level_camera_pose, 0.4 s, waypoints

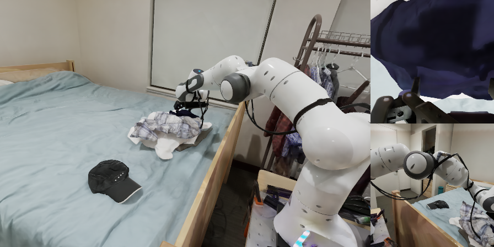R 30 466 1211, -18 88 44, -91 2 -41, 88. Camera 592, 4 41 91, 100 -10 0
R507616553482588544409502459088

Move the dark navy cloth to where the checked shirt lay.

R506618554481589542409500459048
